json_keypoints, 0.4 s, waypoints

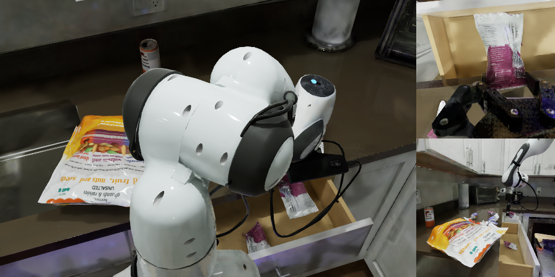R 357 -285 66, 7 3 -100, -12 99 2, 66. Camera -316 -5 1047, 64 -7 -76, -12 -99 0
{"arm": {"points": [348.9, -288.1, 185.3, 362.0, -327.1, 64.7, 351.6, -242.2, 66.5]}}

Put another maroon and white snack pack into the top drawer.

{"arm": {"points": [345.1, -282.4, 43.5, 360.0, -302.8, -76.0, 354.8, -257.6, -75.7]}}
